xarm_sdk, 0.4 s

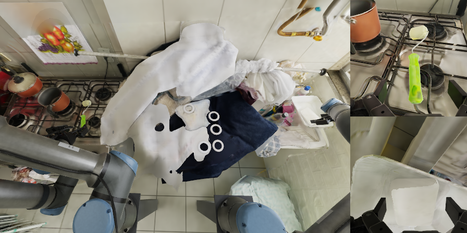R 532 -881 18, 37 19 -91, -47 88 0, 87. L 411 573 109, 80 16 -58, 20 -98 0, 88. Camera 68 -1 901, 47 2 -88, 2 -100 -1
right.set_servo_cartesian([531.7, -881.0, 17.6, -179.8, 24.9, -152.1])
right.set_gripper_position(844)
left.set_servo_cartesian([410.6, 573.3, 108.8, 179.9, -54.8, 11.6])
left.set_gripper_position(850)

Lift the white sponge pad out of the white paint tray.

right.set_servo_cartesian([536.7, -881.2, 7.2, -177.0, 24.9, -160.8])
right.set_gripper_position(850)
left.set_servo_cartesian([410.7, 573.5, 108.8, 180.0, -54.8, 11.5])
